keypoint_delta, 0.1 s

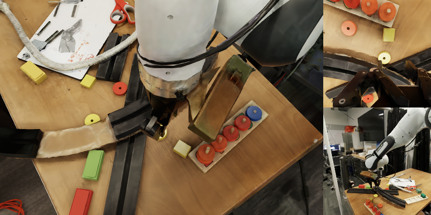R 13 493 217, 0 100 -2, -52 -2 -86, 45. Camera 596, 1 89 45, 100 -1 0

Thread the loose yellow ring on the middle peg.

R487549498511499495494502519
